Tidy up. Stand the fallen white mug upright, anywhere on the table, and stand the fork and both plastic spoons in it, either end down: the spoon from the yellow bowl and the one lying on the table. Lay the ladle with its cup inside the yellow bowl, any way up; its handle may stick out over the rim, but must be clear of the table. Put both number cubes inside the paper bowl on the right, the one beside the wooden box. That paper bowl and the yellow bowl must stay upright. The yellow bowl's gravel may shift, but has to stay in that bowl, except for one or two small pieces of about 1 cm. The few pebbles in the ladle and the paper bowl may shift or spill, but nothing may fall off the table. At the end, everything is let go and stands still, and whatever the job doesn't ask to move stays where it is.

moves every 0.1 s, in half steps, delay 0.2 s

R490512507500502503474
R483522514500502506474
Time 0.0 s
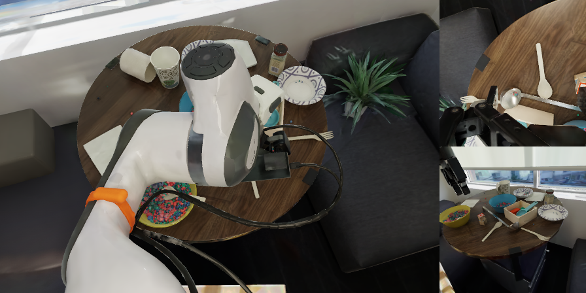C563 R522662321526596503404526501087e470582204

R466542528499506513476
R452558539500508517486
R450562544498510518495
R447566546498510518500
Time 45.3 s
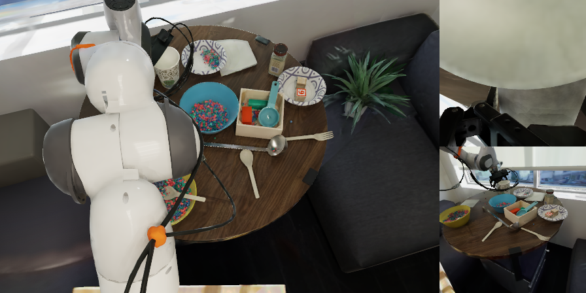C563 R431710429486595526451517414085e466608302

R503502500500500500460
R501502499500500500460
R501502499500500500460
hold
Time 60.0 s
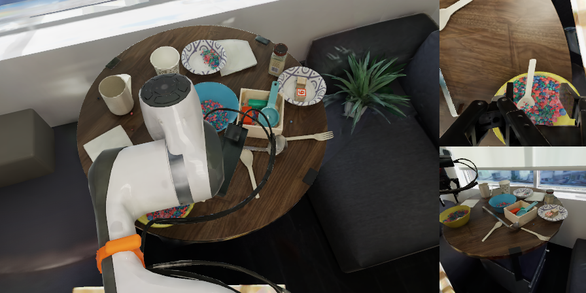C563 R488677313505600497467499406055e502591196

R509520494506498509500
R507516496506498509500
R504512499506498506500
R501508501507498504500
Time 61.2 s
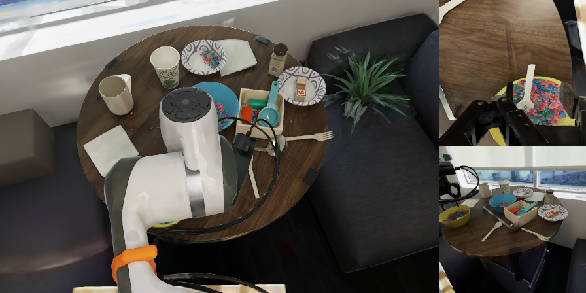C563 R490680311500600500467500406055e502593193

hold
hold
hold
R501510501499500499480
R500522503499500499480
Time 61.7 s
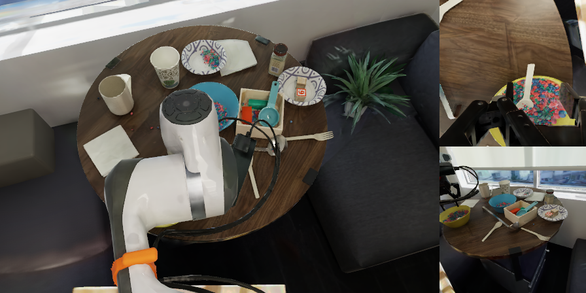C563 R489680311499600500467500406055e502593193

R500544503499502499483
R501564501499502499492
R506574503
R508578503497502494500
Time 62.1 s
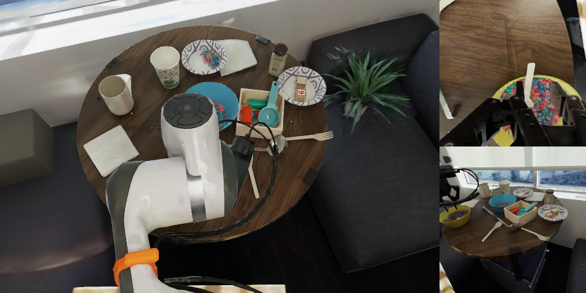C563 R488684311498600501467500406035e502593194

R510566501497502494500
R511554503497502494500
R511534503499502493500
R511520503499502493500
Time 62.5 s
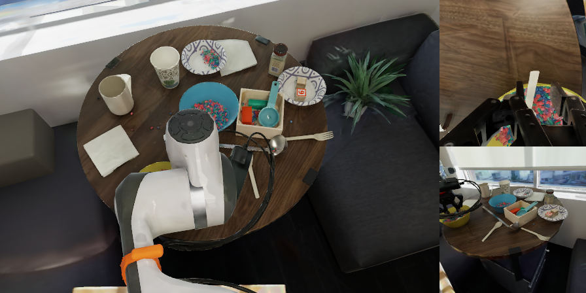C563 R488694311497600501467500406035e501591196

R511512503499502493500
R511506503497502494500e506496511
R511506503497504494500e506496511
R510506501497504494500
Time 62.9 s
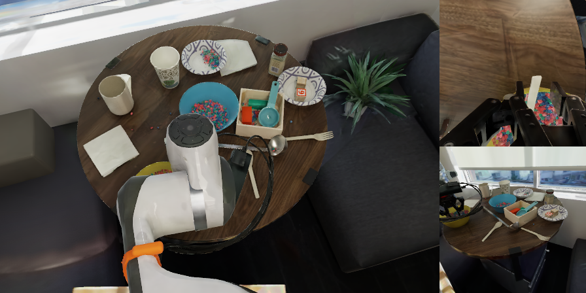C563 R488696311498600500467500406035e501589198

R506504503499504496464
R501502504499502496464
R499500504499500499467
R497498503500500500476
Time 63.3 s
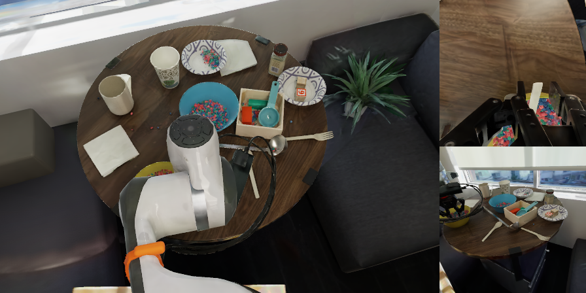C563 R490697311500600500466500406024e501589199

R499496504500500500485
R501496504500500500490
R503496503500500500490
R503496500500500500490
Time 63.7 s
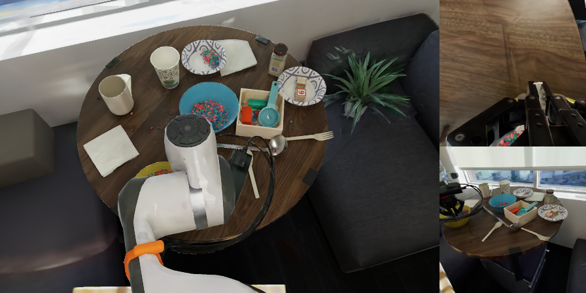C563 R489697311500600500466500406009e502589199

R503498500
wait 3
R503496497499500496490
R504490496497500492490
R509478494493500482490
R511464492489500472490
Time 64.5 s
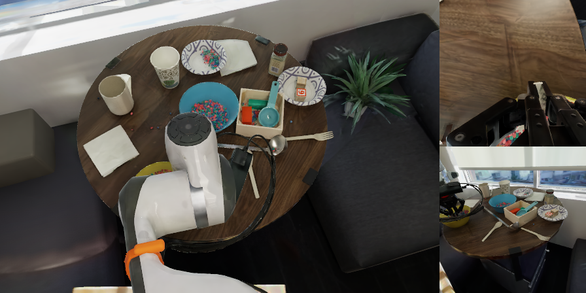C563 R490697312501600500466500406009e501589200

R507446493485500465490
R504432496483500460490
R501424499485502459490
R499420501485502459490
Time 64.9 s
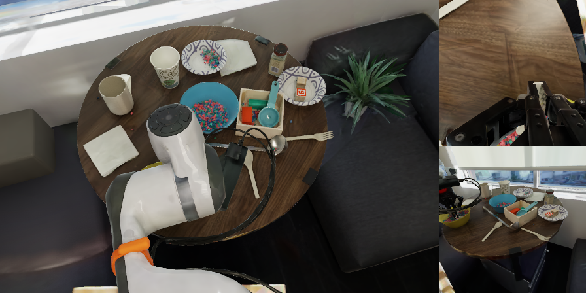C563 R491691311514599495466500406009e500587201

R497430500486502466490
R499444499486502472490
R500466497490502482490
R501482496492502489490
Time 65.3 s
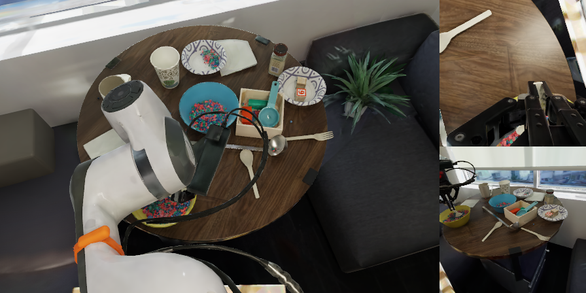C563 R490680312531595490467501406009e497585205

R501490493496502493490
R501494493496502496490
R500494492
R500494492
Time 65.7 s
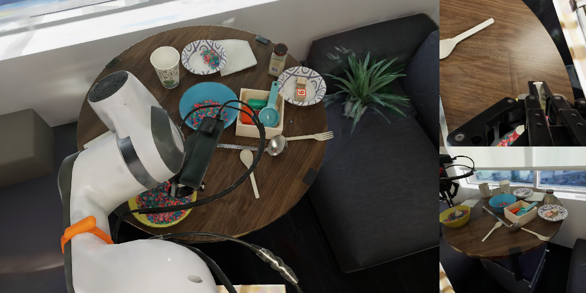C563 R490679312534593489467501406009e495583207

R499494493
R499496496
hold
hold
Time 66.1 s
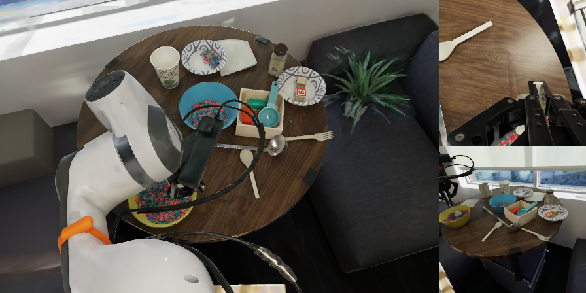C563 R490678312536593488467500406009e495583207

hold
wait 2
R499492499500508503490
R499482499499514504490
R499458499497526506490
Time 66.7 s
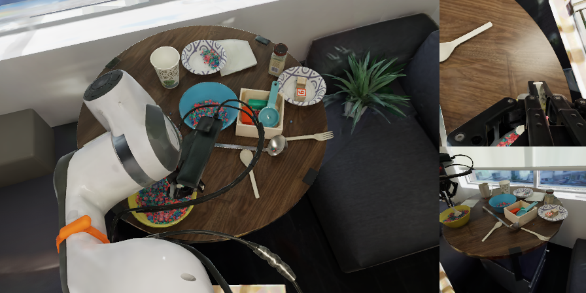C563 R490678311536593487466500406009e495583207

R500436500497536506490
R491420511496544507490
R482414524494550508490
R463426542494550508490
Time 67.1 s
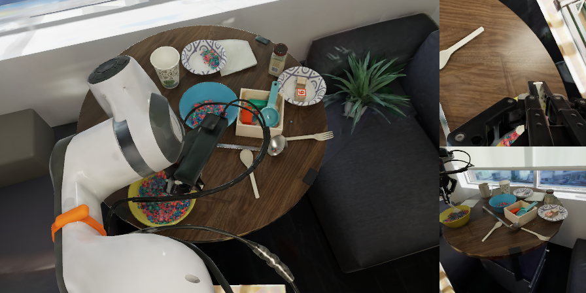C563 R490670310530593481451498413009e493582209

R452442559493548507490
R454460559493540504490
R452474565492538503490
R447480569492538503490
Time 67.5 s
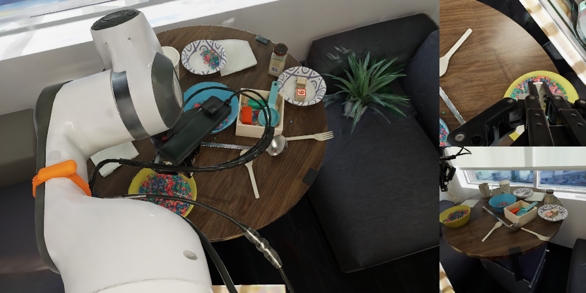C563 R483660316519595474432493427009e489579216

R449482565493536504490
R446484570493538504490
R443484573493540504490
R447484569494536503490
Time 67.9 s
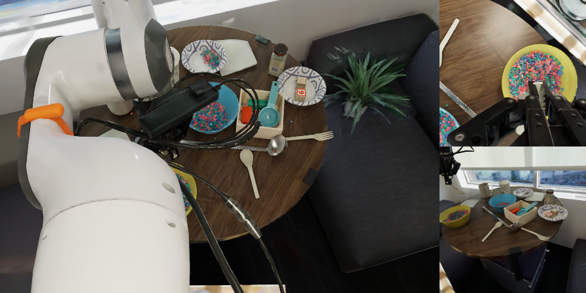C563 R474658325511594469421489440009e484576229

R446484570494538503490
R443484573494538503490
R447484569494536503490
R446484570493538504490
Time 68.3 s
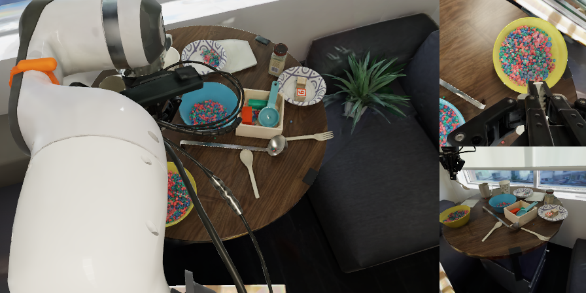C563 R465656334501594466411485456009e479575240

R444484575492540503490
R453484566493538501490
R456486569487540499490
R454484570482544498490
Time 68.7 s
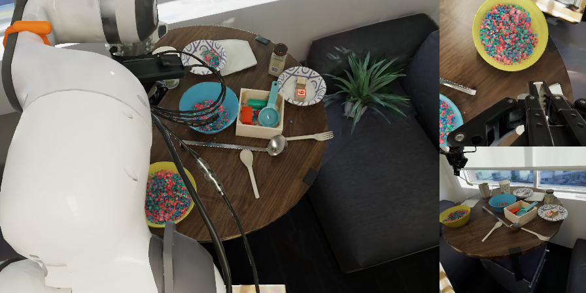C563 R455655343491593464405481474009e475576251

R453484572476548498490
R457486576473550496490
R461488578469550494490
R461488578469550494490
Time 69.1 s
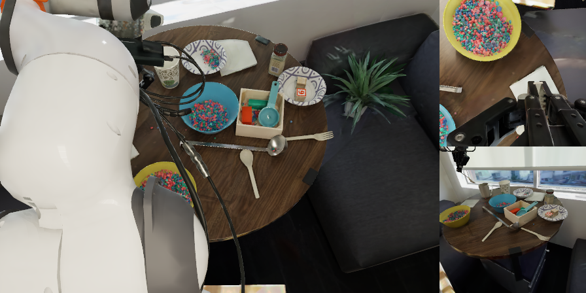C563 R445653350482588457402478497009e470580263

R461488578470548493490
R463486579469548491490
R461484578469548491490
R463484579469548491490
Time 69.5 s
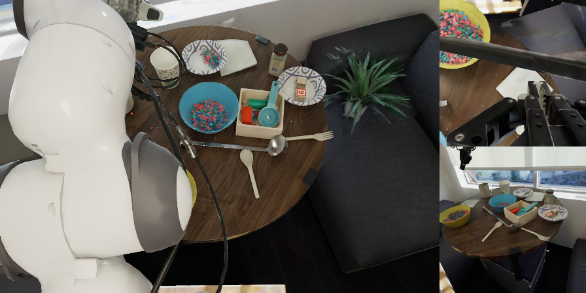C563 R436652359471581449405480524009e466587277

R463486579470548490490
R463488579470548490490
R463490579470548490490
R463494576470548490490
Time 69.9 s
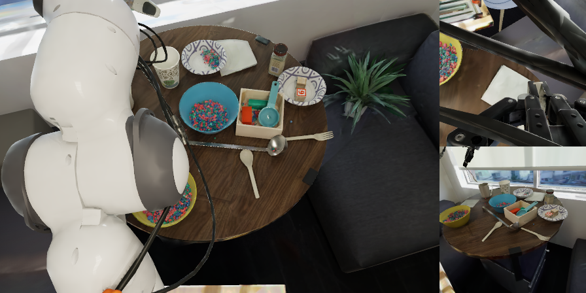C563 R428650367458572445413487548009e464596290

R470498569476540490490
R474502562480532491490
R480502551487522490490
R486502542493514490490
